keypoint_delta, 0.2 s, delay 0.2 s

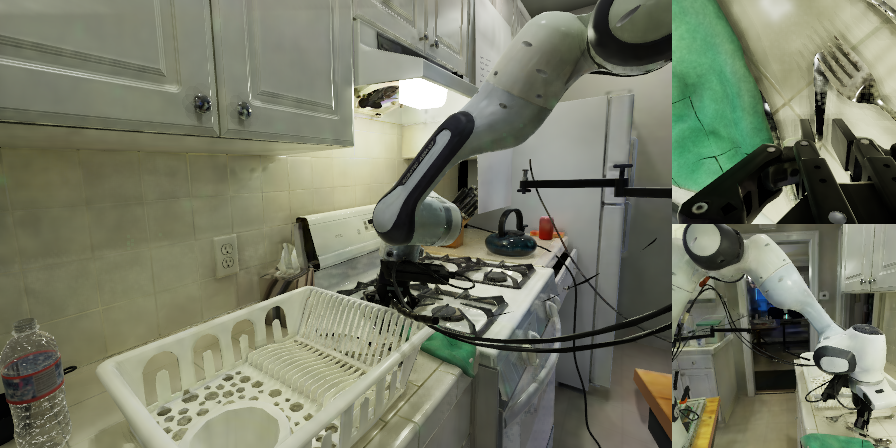R 106 360 711, -17 98 -4, -97 -17 -19, 21. Camera 385, 0 15 99, 100 3 0

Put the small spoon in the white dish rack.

R497512501496499499505501501
